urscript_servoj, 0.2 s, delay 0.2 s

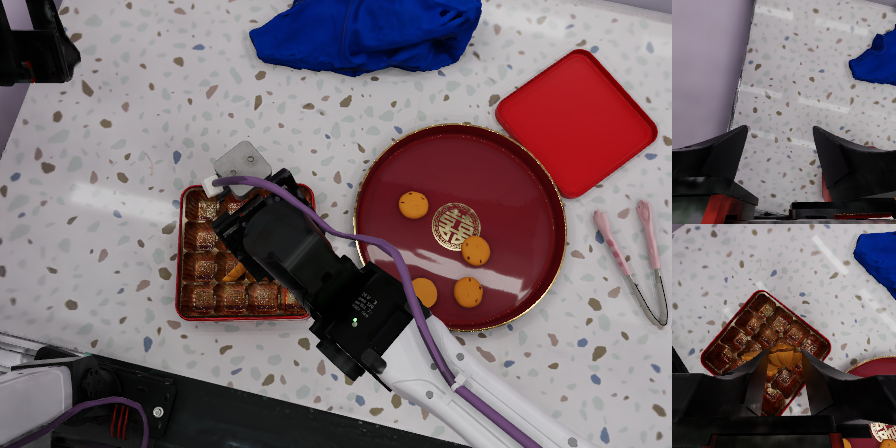R joints 61 106 74 -4 6 5, 258 134 126, 47 66 -58, 81 -59 -2, 46. L joints 18 83 78 -41 4 4, 371 416 219, 68 15 -72, 22 -98 0, 89. Camera 145 19 735, 21 4 -98, 22 -97 1
servoj([1.0596, 1.8413, 1.2946, -0.0693, 0.0969, 0.0864]) # right
rq_move(124) # right
servoj([0.3114, 1.4541, 1.3676, -0.7079, 0.0662, 0.0696]) # left
rq_move(0) # left

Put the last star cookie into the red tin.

servoj([1.1153, 1.9114, 1.3109, 0.0879, 0.0834, 0.0463]) # right
rq_move(167) # right
